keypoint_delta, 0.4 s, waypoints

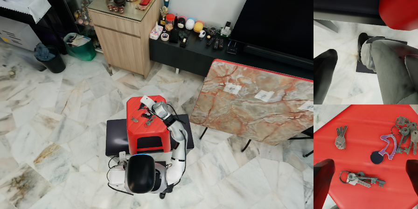R -47 930 460, -47 84 29, 54 1 84, 75. L -228 1425 261, 3 90 43, 99 -10 14, 76. Camera 1529, 1 88 48, 100 -1 0

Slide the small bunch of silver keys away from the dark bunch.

R498497498495498496497497505
